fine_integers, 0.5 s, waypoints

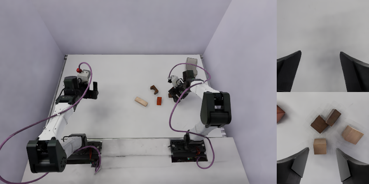R 317 -292 43, 31 23 -92, 68 -73 5, 66. L 306 277 154, 76 -20 -61, -22 -97 5, 91. Camera -177 15 940, 51 -4 -86, -2 -100 3
31716,-29172,4335,-27765,-10988,-5832,6562,30612,27679,15407,26878,-2747,13068,9080

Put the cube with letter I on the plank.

31173,-28669,2719,-27552,-10833,-5316,6620,30615,27680,15412,26871,-2748,13086,9080
